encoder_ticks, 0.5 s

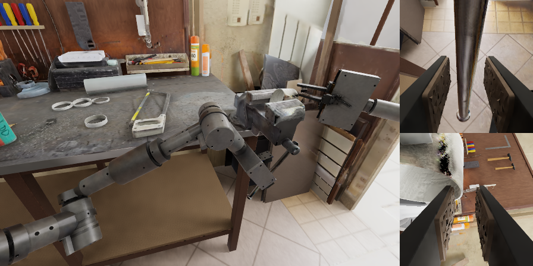R joints 35 46 -80 -91 97 -80 -50, 635 -307 152, 50 86 9, 4 -13 99, 17. L joints 15 116 -58 -75 -41 81 -8, 485 -198 -72, 15 -58 -80, -97 -26 1, 27. Torso joints 0. Base. Head 0 31. Camera 76 -2 342, 85 0 -53, 0 -100 0
2447,2567,1135,1014,3157,1141,1479,17,2224,3364,1387,1193,1576,2971,1956,27,0,0,0,2048,2048,2406

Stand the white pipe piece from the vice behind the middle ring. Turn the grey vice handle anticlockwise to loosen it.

2448,2572,1140,1011,3163,1147,1476,16,2223,3364,1388,1199,1576,2966,1958,25,0,0,0,2048,2048,2406
